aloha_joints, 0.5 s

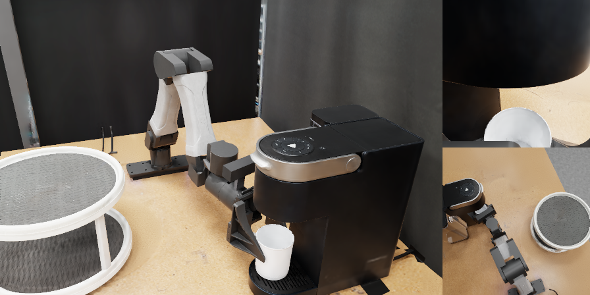R joints 9 117 48 64 -9 -1, 508 109 83, 95 31 -10, 31 -95 0, 68. Camera 1026 -206 603, -83 32 -45, 35 93 1
[0.162, 2.050, 0.832, 1.115, -0.152, -0.011, 0.92]

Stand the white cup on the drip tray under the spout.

[0.164, 2.065, 0.847, 1.142, -0.150, -0.016, 0.78]
